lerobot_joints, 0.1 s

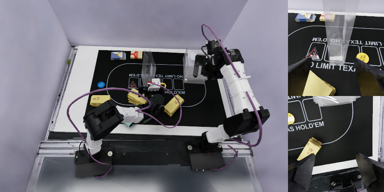R joints 5 87 96 -72 12 15, 315 -305 260, 46 -17 -87, -24 -97 6, 86. L joints -63 109 55 41 -62 -11, 339 -20 152, 100 2 -9, 2 -100 -2, 86. Camera -147 67 933, 48 -6 -88, -8 -100 2
{"right_j1.pos": 4.8, "right_j2.pos": 86.9, "right_j3.pos": 95.7, "right_j4.pos": -71.8, "right_j5.pos": 11.5, "right_j6.pos": 15.1, "right_grip.pos": 100, "left_j1.pos": -63.3, "left_j2.pos": 109.1, "left_j3.pos": 55.1, "left_j4.pos": 41.2, "left_j5.pos": -62.1, "left_j6.pos": -10.7, "left_grip.pos": 100}

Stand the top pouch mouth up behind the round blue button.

{"right_j1.pos": -11.8, "right_j2.pos": 80.2, "right_j3.pos": 89.7, "right_j4.pos": -75.1, "right_j5.pos": 0.9, "right_j6.pos": 2.8, "right_grip.pos": 100, "left_j1.pos": -63.2, "left_j2.pos": 109.2, "left_j3.pos": 55.6, "left_j4.pos": 42.0, "left_j5.pos": -61.8, "left_j6.pos": -9.9, "left_grip.pos": 100}
